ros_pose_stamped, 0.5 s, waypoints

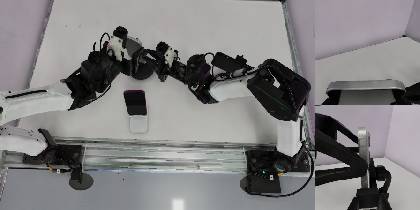R 314 68 193, 45 89 2, 89 -45 7, 24. L 322 120 239, 87 -46 -19, -47 -88 -2, 71. Camera -143 17 886, 37 2 -93, 3 -100 -1
right_pose: {position: {x: 0.3139, y: 0.0676, z: 0.1930}, orientation: {x: -0.585, y: -0.387, z: -0.620, w: 0.351}}
right_gripper: {position: 0.0238}
left_pose: {position: {x: 0.3220, y: 0.1201, z: 0.2389}, orientation: {x: 0.748, y: -0.193, z: 0.619, w: 0.146}}
left_gripper: {position: 0.0715}

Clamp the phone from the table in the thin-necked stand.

right_pose: {position: {x: 0.3109, y: 0.0698, z: 0.1893}, orientation: {x: -0.585, y: -0.392, z: -0.614, w: 0.356}}
right_gripper: {position: 0.0135}
left_pose: {position: {x: 0.3209, y: 0.1204, z: 0.2377}, orientation: {x: 0.749, y: -0.196, z: 0.618, w: 0.136}}
left_gripper: {position: 0.0602}
